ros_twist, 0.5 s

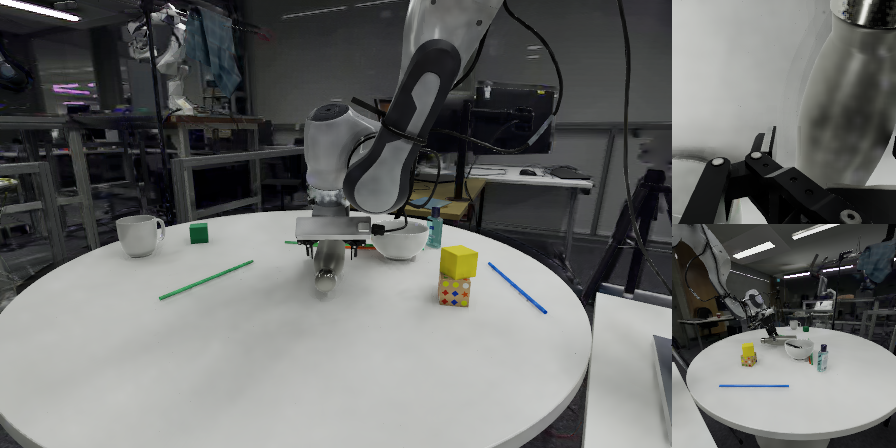R 648 -15 50, 24 -36 -90, 83 56 0, 87. Camera 185 591 328, 58 -77 -26, -80 -60 1

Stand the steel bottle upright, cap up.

twist: {linear: {x: 0.004, y: -0.007, z: -0.015}, angular: {x: 0.00, y: 0.00, z: 0.00}}
gripper: {position: 0.087}
